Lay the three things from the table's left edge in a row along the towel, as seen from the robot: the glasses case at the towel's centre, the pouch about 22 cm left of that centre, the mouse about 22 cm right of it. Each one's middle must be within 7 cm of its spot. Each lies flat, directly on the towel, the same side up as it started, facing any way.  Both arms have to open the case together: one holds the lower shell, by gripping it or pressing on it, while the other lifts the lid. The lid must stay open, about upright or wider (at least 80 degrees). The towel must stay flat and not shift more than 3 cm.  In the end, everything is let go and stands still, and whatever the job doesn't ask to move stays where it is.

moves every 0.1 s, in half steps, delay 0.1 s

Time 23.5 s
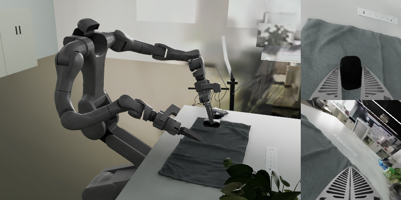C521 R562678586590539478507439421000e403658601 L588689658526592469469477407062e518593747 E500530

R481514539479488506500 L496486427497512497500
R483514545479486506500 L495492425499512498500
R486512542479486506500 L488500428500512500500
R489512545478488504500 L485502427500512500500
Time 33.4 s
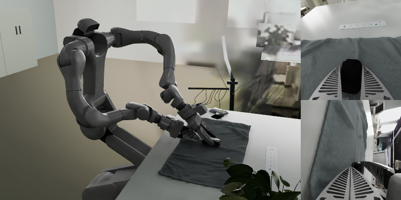C521 R569702632589544489544410495000e418657605 L584698623567573489471513405062e517575692 E500530

R512498498
R515500499
R515500499
R500500500 L496504500
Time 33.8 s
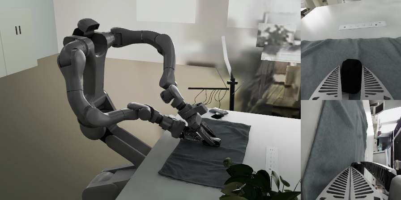C521 R571702632589544490544410495000e419657605 L584698623568573489471513405062e517575692 E500530

R500500500 L494506500
L494506500
R497502499 L494506500
R496500500 L494506500
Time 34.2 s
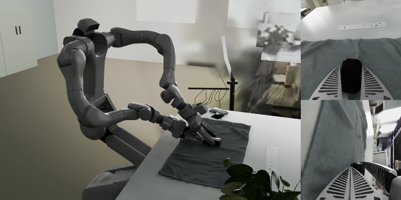C521 R571701632589544490543410494000e419657606 L585698623568572489471513405062e517575692 E500530

R494500500 L494506500
R494502500 L494506500
R496504500 L494506500
R496504500 L494504500
R497504499 L494504500
R499504498 L494504500
L496502501493500505490
L496498501486500508490e504472511
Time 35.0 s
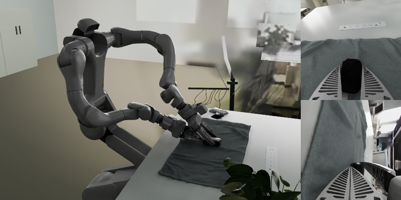C521 R571701632589544490543410494000e419657605 L584698623568573488471512405062e517575693 E500530

L497494503476500511490e511464534
L497488503471500513490
L498488507468500516490
L499490509466500517490
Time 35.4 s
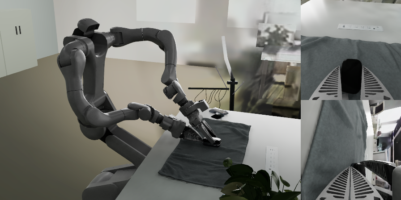C521 R571702632589544490543410494000e419657606 L585696623562574475470493405062e520571701 E500530

L499490509466500517490
R502500499 L499490509465500515490
L500492511465500515490
L501496515466498517490
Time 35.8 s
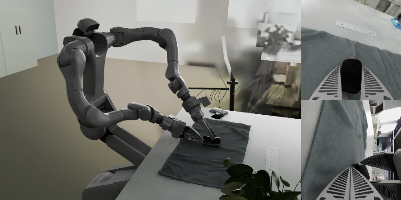C521 R571702632589544490543410495000e419657606 L585694624554572457472467410062e523571718 E500530

L502496516466498517490
L504498516466500517490e494534579
L504500518468500516490e491538572
L507506525468498516490
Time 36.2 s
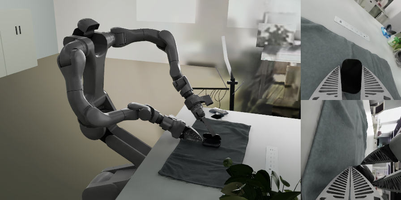C521 R571702632589544490544410495000e419657605 L585691624545565439476443421061e523576732 E500530

R503498497 L508506527468498516490
R503498497 L507506525468498516490
R503498497 L507508523468498516490
R503498497 L507510523468498516490
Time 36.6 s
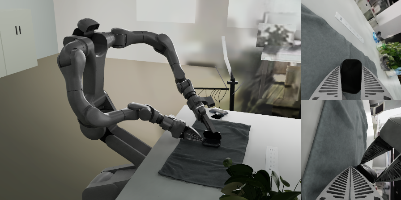C521 R571702632589544490544410495000e419657605 L586690626539553424484423438061e521583741 E500530

L506512521468498516490
L506512521468498516490
L503514520468498516490
L503514518468500516490e491568486
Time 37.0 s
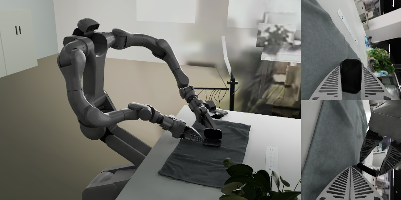C521 R571702632589544490543410495000e419657605 L587690629534537414493409459061e520592741 E500530

L501514515468500516490e488576475
L496526518470500516490
L494524513475500514490
L496514508481500511490
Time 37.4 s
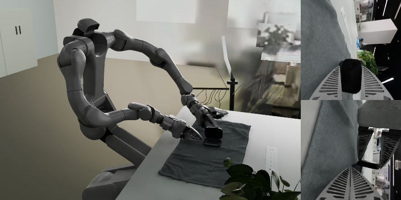C521 R571702631589544490543410495000e420657606 L588690632532519407503402481061e518605736 E500530

L496510501491500505490
L496508500
L496504500
L496504500
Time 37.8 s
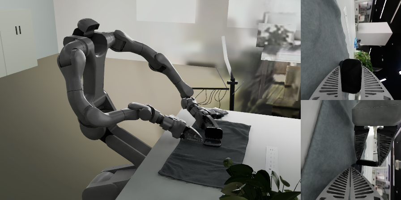C521 R571702631589544489544410494000e420657606 L588691633532514406506401487061e517611731 E500530

L496504500
L496504500
L496504500
L497504499
L497504499500502500514
L496502500500502500513
L496502500500502500510
hold
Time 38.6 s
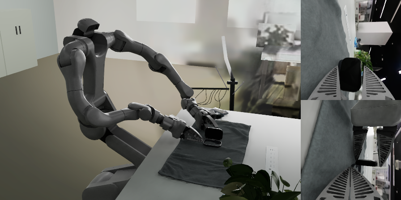C521 R571702631589544489544410494000e420657606 L588692632531514406506401487071e517611730 E500530

L504500500
hold
R487494500 L497498510
R475488503 L493496520
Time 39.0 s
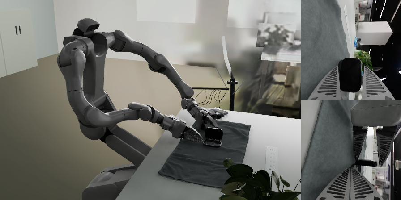C521 R571701632590543490543410495000e419657605 L588692633531514406506401487072e517611730 E500530

R453490490 L491484538
R441488475 L492470548
R442492453 L498464563503500497500e494462581
R448496441 L502464568507500495500e490460581
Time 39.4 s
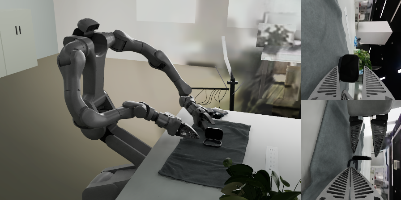C521 R564696629590543490542410495000e413657600 L584689639530514406506401487072e517607739 E500530

R458498439500500504500 L499476566506500498500
R457502443 L508476561512504493500
R456498440 L516474558518510487500
R460500445 L522472552517508487500
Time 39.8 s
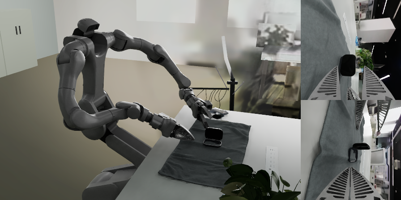C521 R556693618590543490543410495000e405654590 L583685652527520406502402479072e515599751 E500530

R460500445 L524474553518508487500
R456498440500500504500 L522476558520510486500
R458498445 L523474551517510487500
R458498445 L527478554518508487500
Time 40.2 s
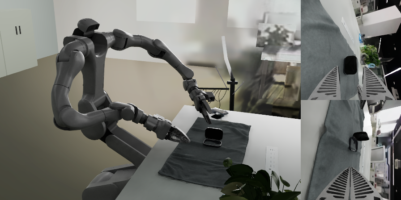C521 R549691607589544490544410495000e397649581 L586682662522531407491406467072e515591755 E500530

R455496442 L526478557520510486500e494468517
R458500445 L524478553518508487500
R457502448 L521488556519508489513
R455498442500498504500 L521490561521510488513
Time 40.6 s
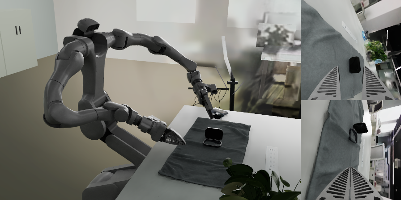C521 R542688596589544490544410495000e389642573 L589679672519541411480413455074e514586758 E500530

R457500448 L526482552517508489508
R455500449 L523486549517508487500
R454500445 L521490550520510486500
R455502449 L521490545518508487500
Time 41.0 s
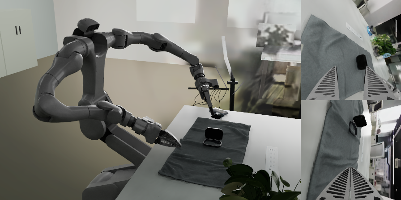C521 R536685585589544490544410495000e382631565 L592679683516552416469422445084e514581758 E500530

R453504449498500507500 L523488545517508487500
R452502446500498506500e468422471 L521494550518510487500
R456504450e471428479 L521494544518510487500
R440530459502498510500 L521494544518510487500
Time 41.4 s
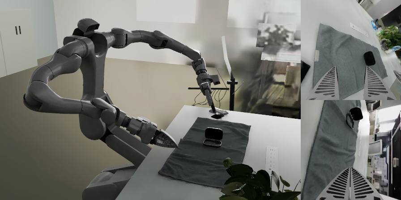C521 R530679573590543490543410495000e376617558 L594680693515562423459433438084e514577758 E500530

R439522452502500510500 L522496547518510487500
R437532464500498511500e438490528 L523496543517508487500
R441552479502500512500e438526538 L525498548520510484500
R457548488504504511500 L527500560525514482500
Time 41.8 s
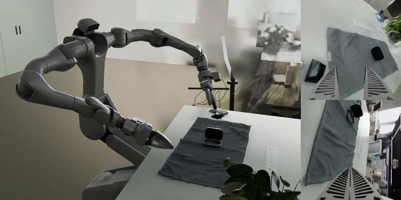C521 R524678564589545491544410497000e370607558 L597681703515571431449446433084e514574758 E500530

R489514500 L529500566527516481500
Re486526518 L528500564526516479500e489490517
R499500496e481536524 L529502566528516479500e485492523
L519516572530514482500
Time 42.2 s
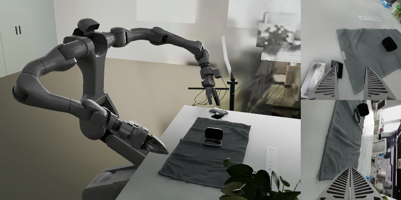C521 R520682564587548491548412496000e366611561 L602682716518581445435468431084e513571760 E500530

L520516569524512484500
R498504501e485532523 L526510563518510485500
Re483538528 L524510557515508488500
L516504537508504493500
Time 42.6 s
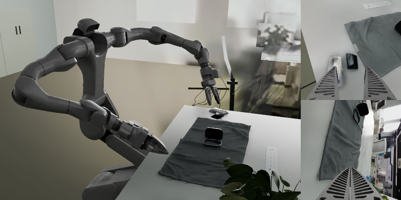C521 R520682564587548491548412495000e364614564 L605687730523587457427486434084e512570762 E500530

L513504529507504495500
L513508534509504495500
Re490528523 L511508530509504495500
Re490528523 L510506526507502495500
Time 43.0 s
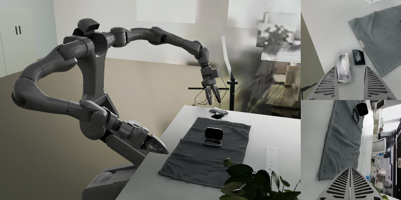C521 R520682564587548491548412496000e363617566 L607688736524589461424493436084e512571762 E500530

L509506524505500496500
L508506521505500496500
L507504519
L506504515503502497500
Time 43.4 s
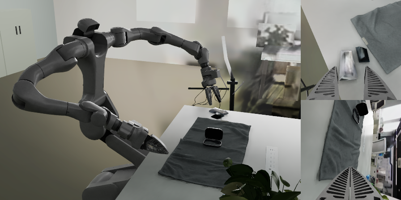C521 R520682564587548491547412495000e362620568 L609689740526589464423497436084e512571762 E500530

L506504517505502496500
Re496514512 L506504517
Re496514512 L505500509
L504500505
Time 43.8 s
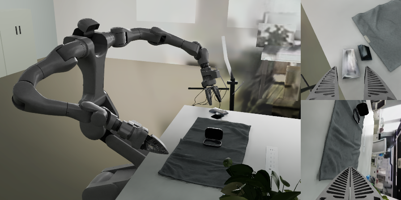C521 R520682564587548491548412495000e362621569 L609690742527590465422499437084e511572763 E500530

hold
hold
hold
hold
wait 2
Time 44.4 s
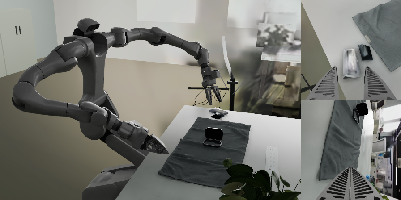C521 R520682564587548491547412495000e361622569 L610690743528590466422500437084e512572762 E500530

hold
L500504500
L501510497
L501514497
L502514495
L504512494
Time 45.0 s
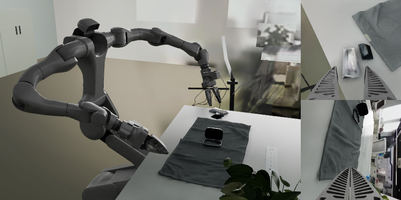C521 R520682564587548491547412495000e361622569 L609692743527590466422500437084e512573762 E500530

L504512494
L504512494
L504512494
L504512494
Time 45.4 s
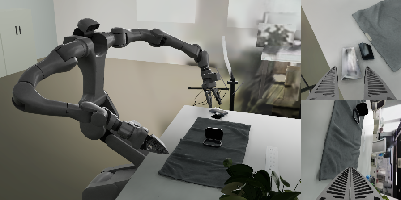C521 R520682564587548491547412495000e361622569 L610695742527590466422500437084e513574760 E500530

L504512494
L505512496
L503512497
L503514497
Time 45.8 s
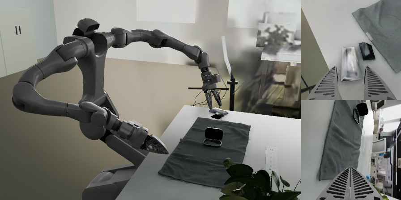C521 R520682564587548491547412495000e361622569 L610697741527590466422500437084e514576759 E500530

L503514497
L503512497
L503512497
L505512496
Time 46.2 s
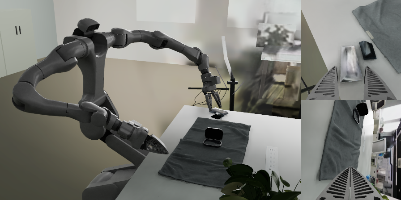C521 R520682564587548491547412495000e361622569 L610700741527590466422500437084e515578758 E500530

L505514496
L503514497
L503512497
L503508497
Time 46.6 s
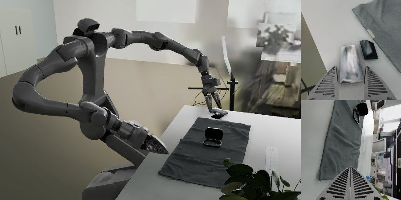C521 R520682564587548491547412495000e361622569 L611703741527590466422500437084e516580756 E500530

L501504497
hold
L503500497
L503502497
